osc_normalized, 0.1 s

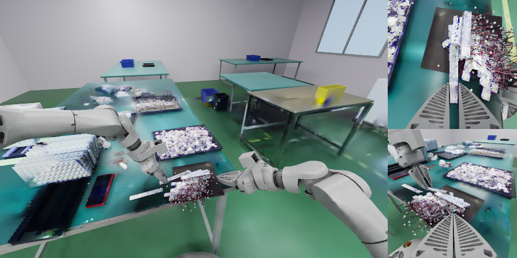R 355 -86 87, 54 62 -58, 75 -66 0, 0. L 405 160 25, 13 -38 -92, -94 -34 0, 18. Base. Camera -115 26 598, 87 0 -50, 0 -100 0

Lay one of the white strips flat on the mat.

[0.000, 0.000, 0.000, 0.000, 0.000, 0.000, 1.00, -0.018, 0.059, 0.055, 0.059, 0.017, 0.005, 0.76, 0.000, 0.000, 0.000]
